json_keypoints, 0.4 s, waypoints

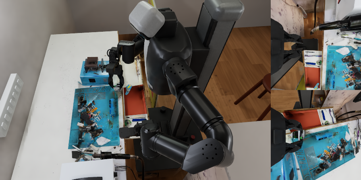R 270 -125 60, 3 33 -94, 97 -25 -5, 46. L 127 276 85, -1 -21 -98, 0 -98 21, 22. Camera 221 716 1107, -6 -61 -79, -100 9 0
{"right": {"points": [265.8, -164.6, 173.4, 237.6, -116.5, 62.1, 301.4, -132.6, 58.5]}, "left": {"points": [128.0, 301.1, 202.3, 127.3, 256.2, 89.1, 127.1, 296.8, 80.6]}}

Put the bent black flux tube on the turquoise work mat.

{"right": {"points": [313.7, -132.6, 184.0, 307.9, -99.5, 68.3, 328.0, -102.5, 68.3]}, "left": {"points": [127.3, 301.3, 202.1, 126.8, 256.4, 89.0, 126.5, 296.7, 80.5]}}
